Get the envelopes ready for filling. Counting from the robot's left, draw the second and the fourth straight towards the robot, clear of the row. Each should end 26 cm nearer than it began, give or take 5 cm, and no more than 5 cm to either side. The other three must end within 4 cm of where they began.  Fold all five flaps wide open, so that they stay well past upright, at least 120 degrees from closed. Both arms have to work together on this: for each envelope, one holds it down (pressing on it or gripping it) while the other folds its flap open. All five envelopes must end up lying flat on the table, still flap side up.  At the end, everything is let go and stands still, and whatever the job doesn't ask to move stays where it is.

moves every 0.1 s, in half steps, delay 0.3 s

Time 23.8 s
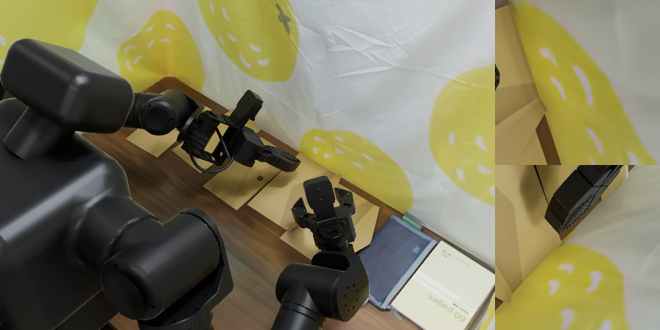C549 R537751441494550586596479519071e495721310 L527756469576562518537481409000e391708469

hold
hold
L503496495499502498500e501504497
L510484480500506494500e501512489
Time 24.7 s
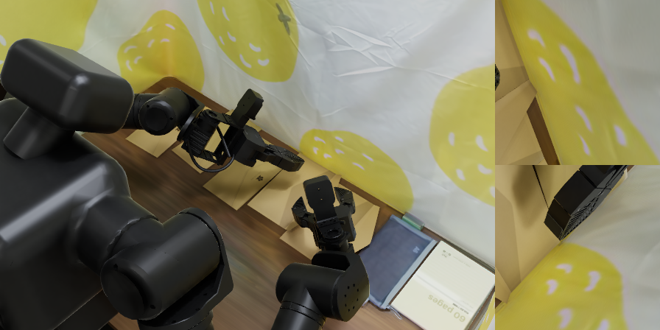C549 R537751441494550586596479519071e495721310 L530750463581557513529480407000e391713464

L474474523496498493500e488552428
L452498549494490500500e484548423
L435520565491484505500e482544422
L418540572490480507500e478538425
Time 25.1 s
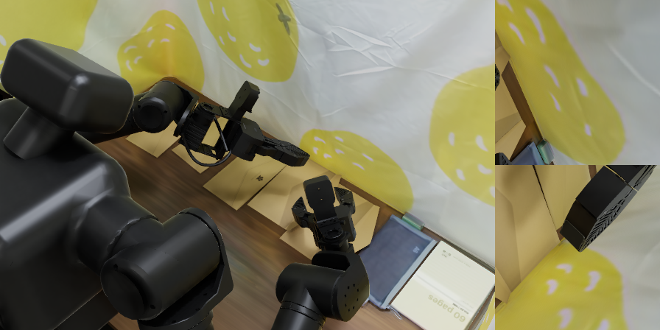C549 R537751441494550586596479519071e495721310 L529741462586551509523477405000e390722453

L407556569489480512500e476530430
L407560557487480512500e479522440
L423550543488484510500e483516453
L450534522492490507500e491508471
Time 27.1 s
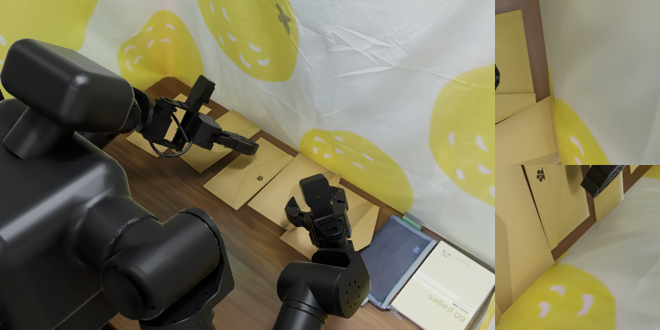C549 R530752443484551584594481529071e497721311 L503760482576562519544471415000e382732432

R433516515497480505500 L496524499
R437514514497482503500 L492526496
R437516514499482503500 L493518498
R431520515499480504500 L493516498e483494514
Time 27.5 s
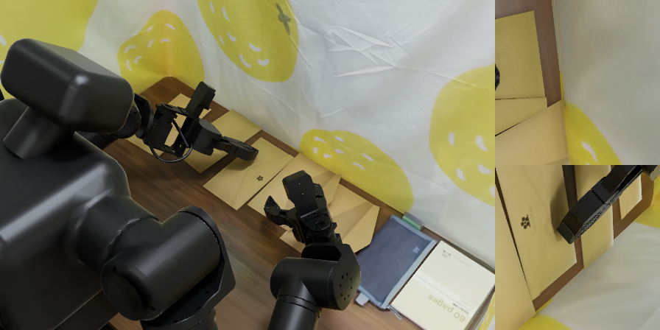C549 R516754446471551581590485542071e499721313 L503763482577561519544471415000e379731434

R437522514499482504500 L493516498e483494518
R447518512499482504500 L493516498
R457516509497484505500 L493516498
R466514511499486503500 L493516498
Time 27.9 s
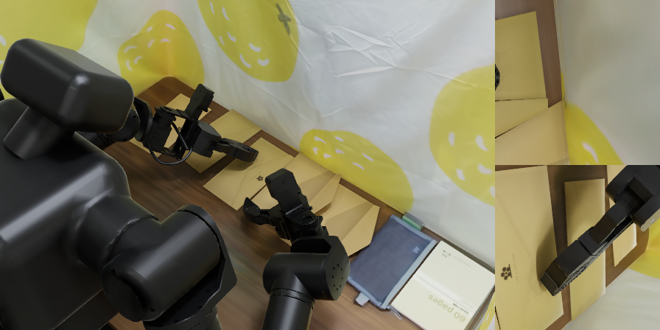C549 R504758449459551576584487553071e500722316 L503763482578560519544471415000e377731435

R473510508501488502500 L493516498
R479510507499490503500 L493516498
R485510505499492503500 L493516498e487494512
R485508507501492502500 L493516498e488494514
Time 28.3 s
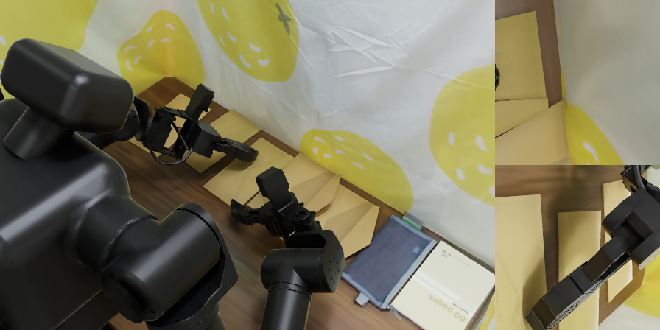C549 R496761450450551571578489562071e501722320 L503763482578560519544471415000e376730436

R487508504499492503500 L493516498
R490508503 L493514498
R496510501 L493514498
R497514499 L493514498
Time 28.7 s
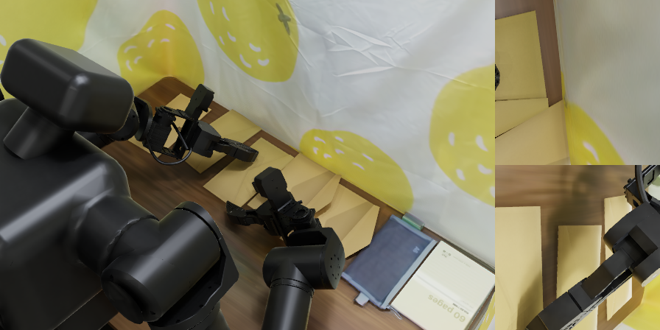C549 R494763451446551567574491567071e503723322 L503763482578560519543471415000e376730437

R497510499 L493514498
R498506501 L493514498
R498506501 L493514498
R497506499 L493514498
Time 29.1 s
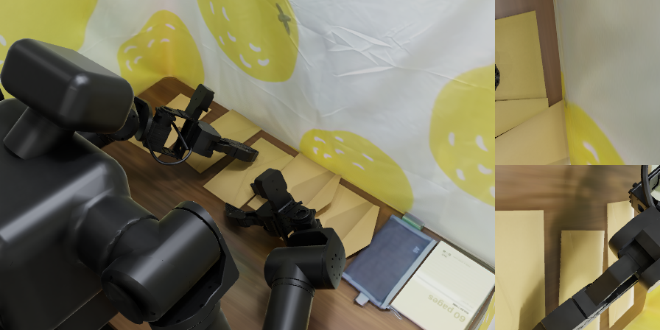C549 R494764451445550567573491567071e503723323 L503763482577560519543471415000e376730437

R497506499 L493514498
R497506499 L493514498
R497506499 L493514498
R499506498 L493514498
R499506498 L493514498
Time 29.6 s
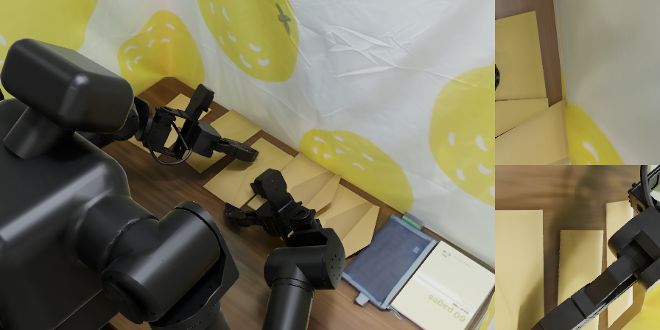C549 R493764451445550567574491567071e503723323 L503763482577560519543471415000e376730437

R499506498 L493514498
R499506498 L493514498
R499506498 L493514498
R499504498 L493514498
R499504498 L493514498
R506502505 L493514498
R510498512 L493514498
R518498517 L493514498
R522498522 L493514498
R514494517 L493514498
R510492512 L493516498
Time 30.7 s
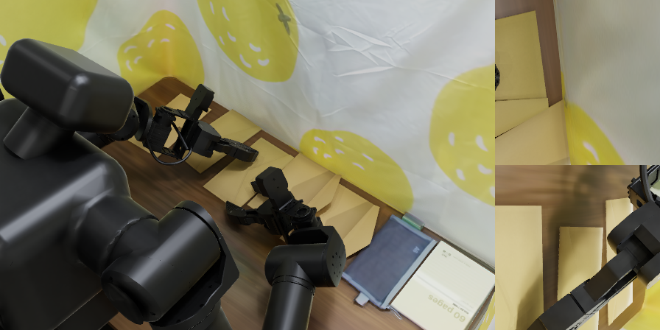C549 R495764453444550566573492567071e503723325 L503763482577560519544471415000e376730438

R504488507 L492516496
R505486509 L493514498
R503484510 L493514498e488494510
R502480512 L493514498e489494512
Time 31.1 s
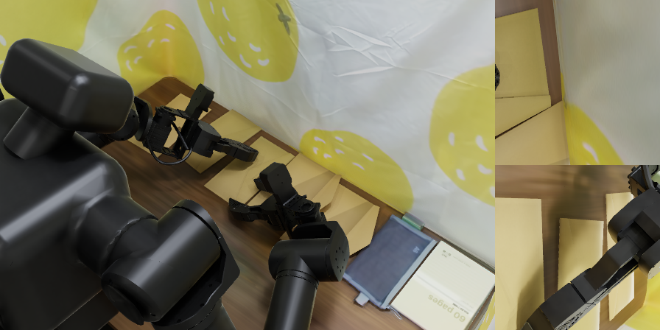C549 R496764454445551566574493567071e504723327 L503763482577560519544471415000e375729438

R502478512 L493514498
R502476512 L495514497
R502476512 L494514495
R502476512 L494514495
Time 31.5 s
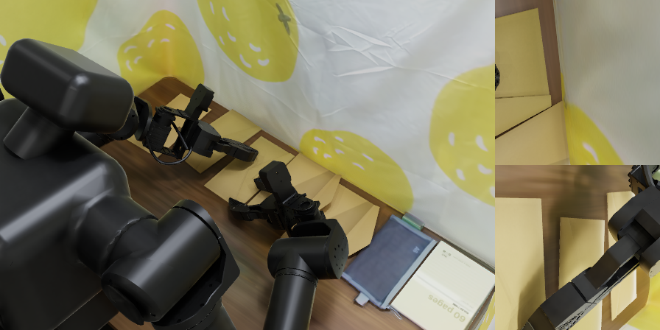C549 R495764455445551566574493567071e504723327 L503763482577560519544471415000e375729439

R501478510 L494514495
R501480508 L494514495
R506476506505514496500 L494514495
R512472505506528494500 L494514495
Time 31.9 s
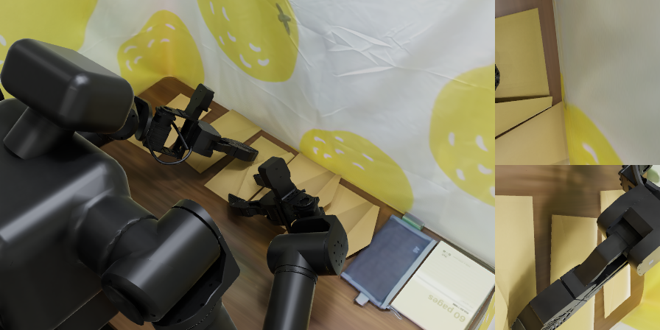C549 R495762456445551566574493567071e504723327 L503763482577560519544471415000e375729439

R506476506505532494500 L494514495
R505478515505532494500 L494514495
R506482532506532494500 L494514495
R504490541505532494500 L494514495
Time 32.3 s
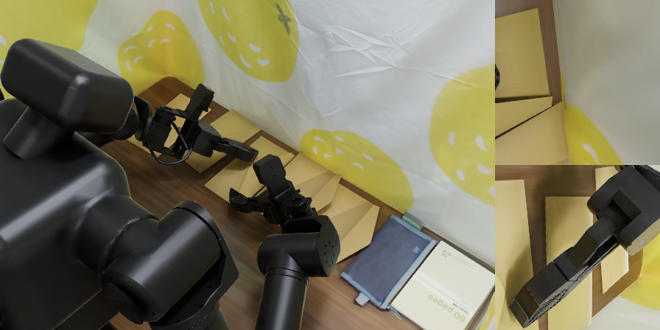C549 R498759457459552575583488554071e499724325 L503763482577560519544471415000e375729439

R502498547505530494500 L494514495
R503502549505530494500 L494514495
R504512541505532494500 L494514495e492496507
R504516532505532494500e470508518 L494514495e490496507
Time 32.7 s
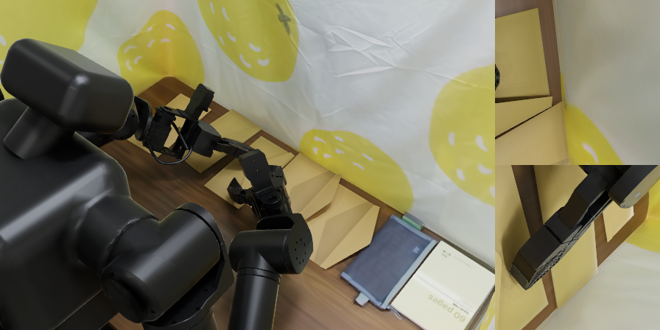C549 R500758464481552583593482532071e490727325 L503763482577560519544471415000e375729439

R503520516503518497500e502500506 L494514495
R502518506 L494514495
R518506498 L494514495
R524506490 L494514495
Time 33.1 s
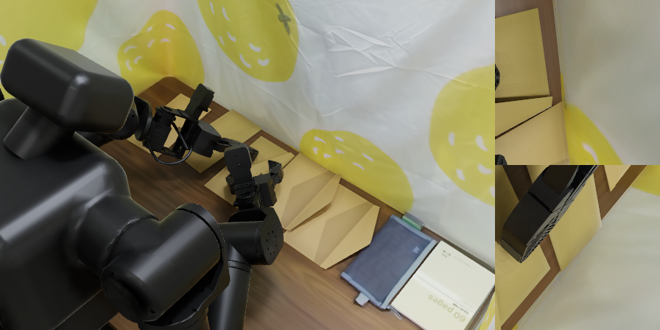C549 R502762470500550587597478513071e484729329 L503763482577560519544471415000e374729440

R524498488e532492490 L494514495
R516492491e533492492 L494514495
R512486492 L494514495
R513480494 L493514498
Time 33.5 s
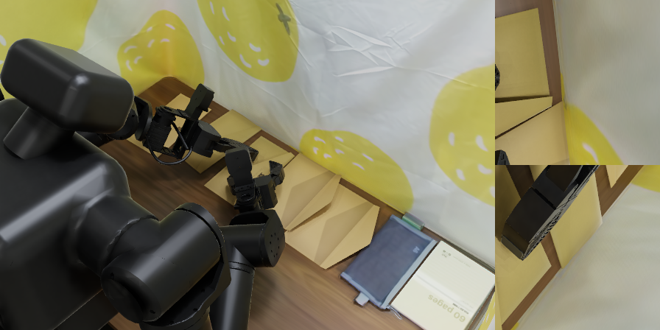C549 R504762469500550587597478513071e487729328 L503763482577560519544471415000e374729440

R515476495 L493514498
R518478492 L493514498
R522478489e522492491 L493514498
R525480486e525492488 L493514498
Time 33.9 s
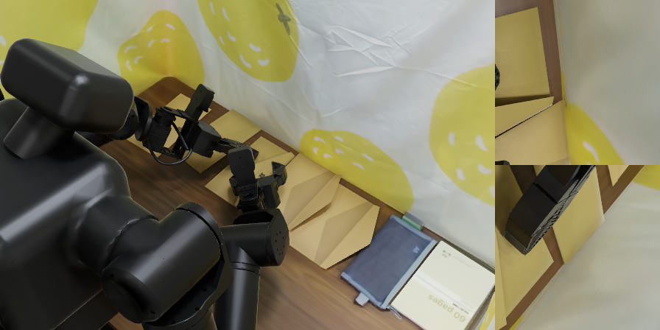C549 R505760468500550587597478513071e490728327 L503763482577560519544471415000e374729440

R533480483 L493514498
R536482480 L493514498
R539490477 L493514498
R536496476 L493514498
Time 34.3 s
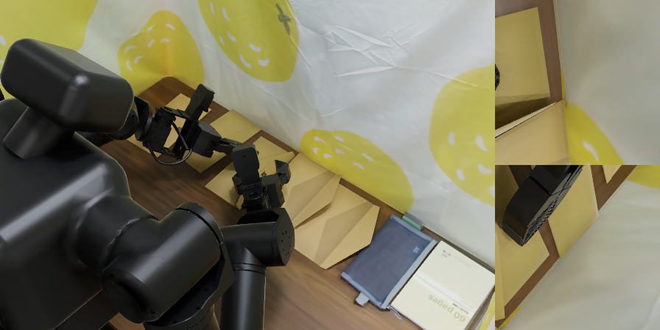C549 R507756466499550587597478514071e493727325 L503763482577560519544471415000e374729440

R529496478 L493514498
R527498481 L493514498
R522502483 L496508501
R520504485 L501502502
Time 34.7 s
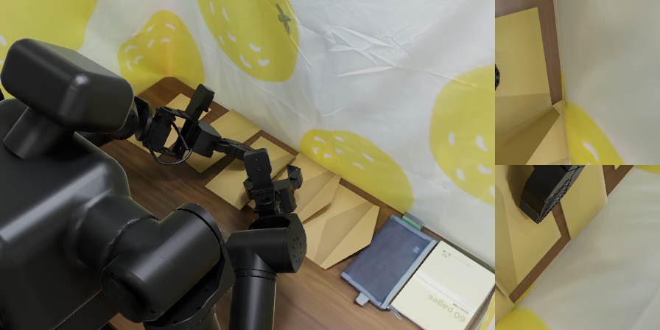C549 R514756461500550586597477513071e495725321 L503763482577560519544471415000e374729440

R515488489 L499498503
R513474494 L499496503
R498464492503496501500 L499484503
R484464488501492502500 L501474502
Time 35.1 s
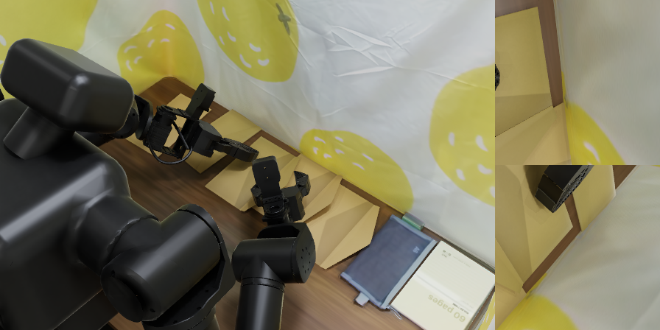C549 R518758458500551586597478513071e496724318 L503763482577561519544471415000e375728441

R481474487500494500500 L503468503
R487482492502496499500 L508466506
R489490493 L506470506
R490488495503496501500 L506470505
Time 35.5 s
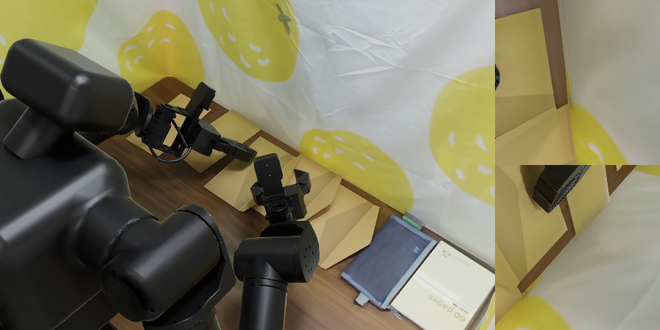C549 R515753456497551586596478516071e497723316 L502761481575563518544472415000e375728441

R491488497 L506470505
R492488496500496500500 L508470504
R493488498 L508476504
R498490501 L506480505
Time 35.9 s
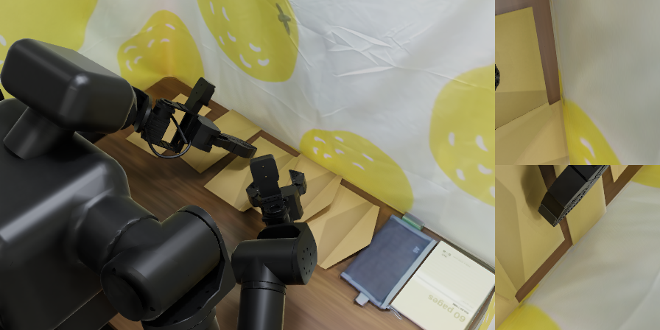C549 R513752454495551586596479518071e497722314 L502758481575563518544472415000e376728441

R499490503 L506484505e495496510
R499492503 L506486505
R499492503 L504488507
R499492503 L504488505
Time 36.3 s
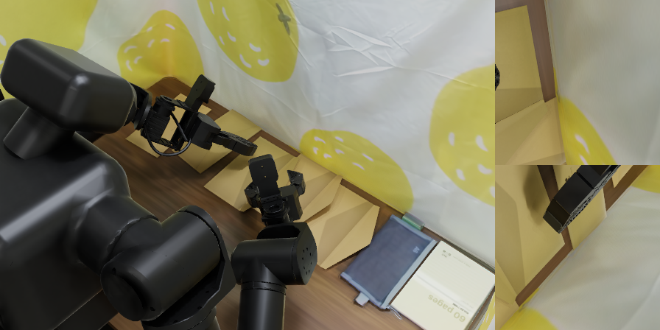C549 R513752454494551586596479519071e497722314 L502757481576563518544471415000e376728442

R501492502 L504488505
R501494502 L503492501
R500496500 L501496502
hold
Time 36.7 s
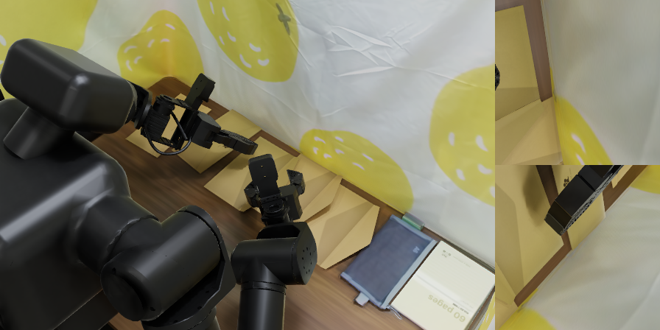C549 R512751454494551586596479519071e497722314 L503756482576562519544471415000e376728443

hold
hold
hold
L497496511502498499500e503502495
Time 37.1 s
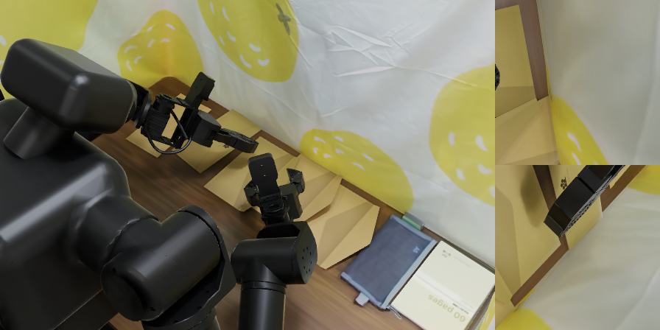C549 R512751454494551586596479519071e497722314 L502755483576562519544472415000e377728442

L487484546505496496500e510506484
L465478582505492494500e517512474
L435484607499484496500e520514464
L412502607494480500500e521514462
L408514588490478501500e520512464
L433514553490484501500e513508475
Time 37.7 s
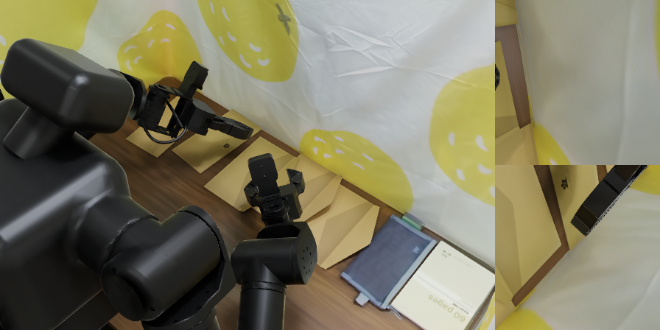C549 R512751454494551586596479519071e497722314 L496752497576560525548473416000e379729439

L470508518494494500500e505504488
L494502502
hold
hold
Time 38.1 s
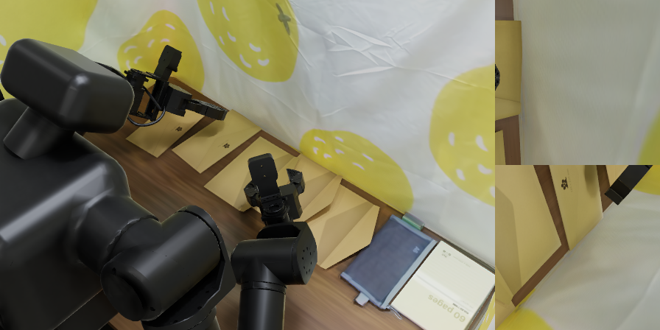C549 R512751454494551586596479519071e497722314 L483754509573562530557470423000e381731434

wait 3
R480502515501492502500 L499520498
R457504528499484504500 L497538499
R440508536497480505500 L499540496
R437510539499482504500 L497528499
R439512538499484504500 L500516500e474496510
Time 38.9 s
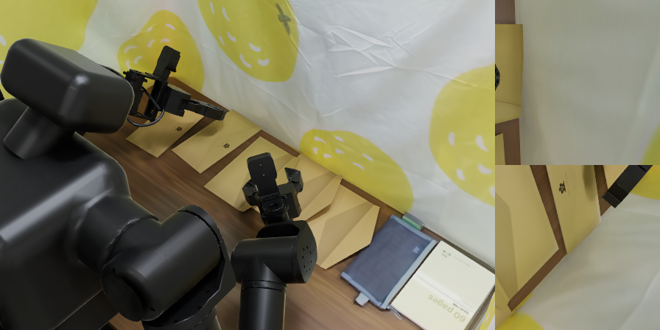C549 R508751456489551585595480524071e498723316 L483758509573561529556469423000e381731434

R436512537499482504500 L497520497e468494512
R435512540499482504500 L491526499
R439512538497484505500 L494528494
R438514536497482505500 L496516495
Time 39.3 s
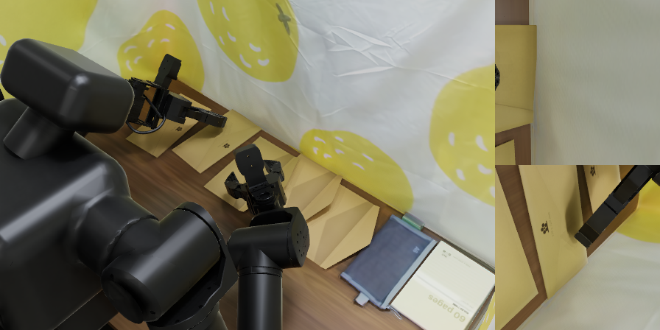C549 R496754463477551583592483535071e500724324 L483762509573561529556469423000e378731433

R439518538499482504500 L494516495
R440518536499484504500 L494514495e482496508
R446518530499484504500 L494514495e480494510
R456516527499484504500 L492516496
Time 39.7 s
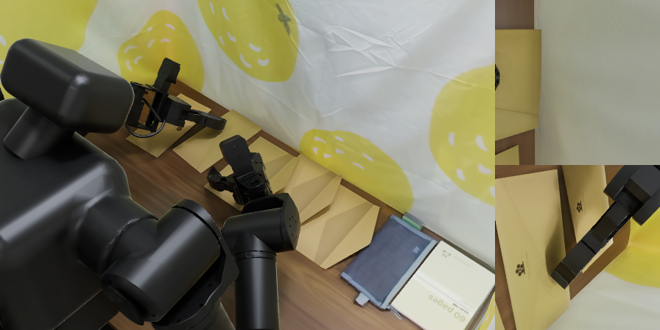C549 R483757471465551579587487547071e500725333 L483763509574560529556469423000e375731434

R467516521499486504500 L494514495
R474510517499490503500 L494514495
R481510512499490503500 L494514495
R482508510499490503500 L494514495e484496509
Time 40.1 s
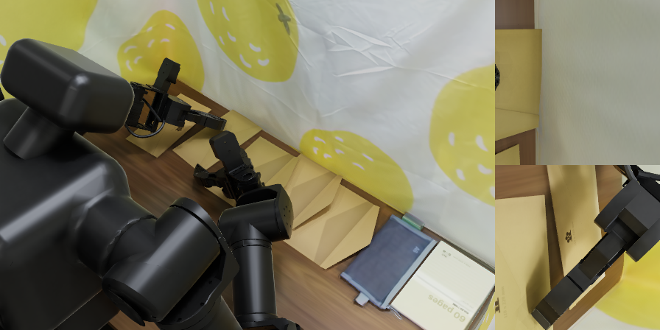C549 R475761476456550575582489556071e501726339 L483763508574560529556469423000e373730435

R486510509499492503500 L494514495e482494510
R483508507499492503500 L492514496
R490510503 L493514498
R496510501 L493514498
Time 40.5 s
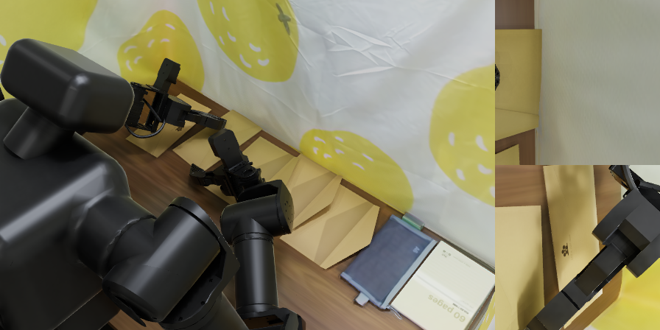C549 R473762477452550572580491560071e501725342 L483763508574560529556469423000e373730436

R496512499 L495514497
R495510497 L495514497
R496506499e508496499 L493514498
R496506499e510496499 L492514496e487496506
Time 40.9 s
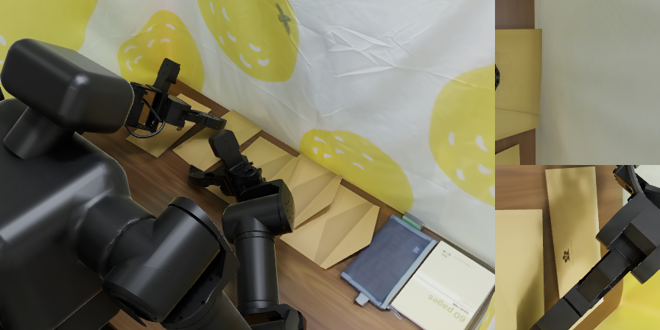C549 R472764478450550571578491562071e502725344 L483763508574560529556469423000e372730436

R499506498 L492514496
R499506498 L493514498
R499506498 L495514497
R499506498 L495514497
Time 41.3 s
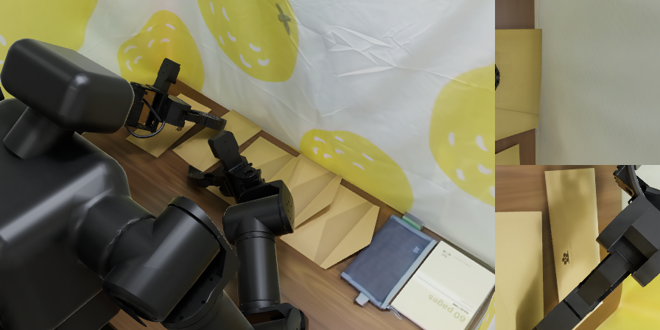C549 R472764478450549571578491562071e502725344 L483763508574560529556469423000e372729437

R499504498 L495514497
R499504498 L493514498
R499504498 L493514498
R499504498 L493514498
R499504498 L493514498
R499504498 L493514498
R499504498 L493514498
R508500506 L493514498
R515496514 L493514498
R521496521 L493514498
R524498522 L493514498
R516494516 L493514498
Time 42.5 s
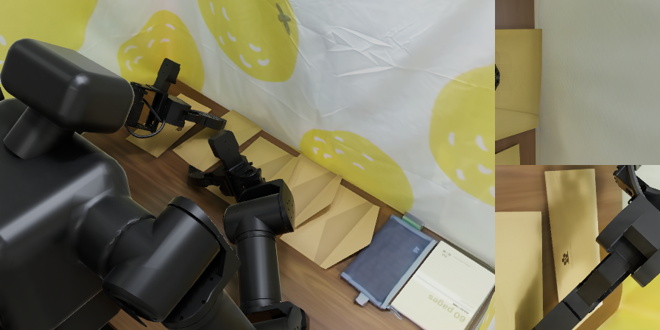C549 R472764479449550570578492562071e503725345 L483763508574560529556469423000e371729437

R510490512 L494514495
R507488510 L494514495
R507486510 L494514495
R506482511 L494514495
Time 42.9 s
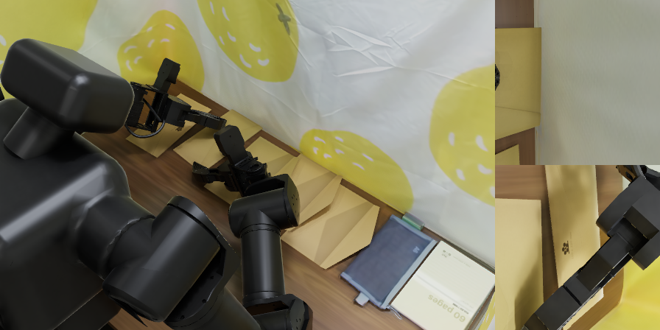C549 R474764481449550570578493563071e504724348 L483763509574560529556469423000e371729437

R504480511e514494504 L494514495e486494509
R502476512e514492504 L494514495e486494509
R502474514 L494514495
R500472515506502498500 L494514495
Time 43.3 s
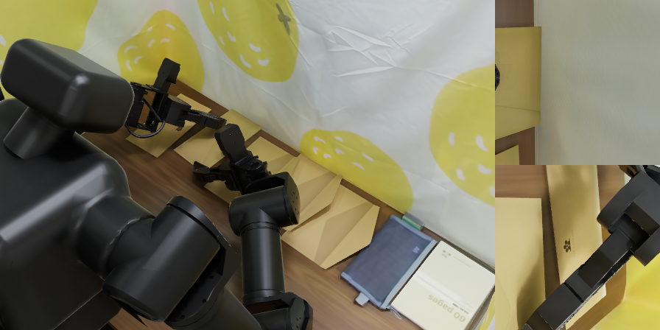C549 R474764481449551569578493562071e504724348 L483763509574560530556469423000e371729437

R500472515506502500500 L494514495
R499470515506500500500 L494514495
R497474511 L494514495
R501468508505514496500 L494514495
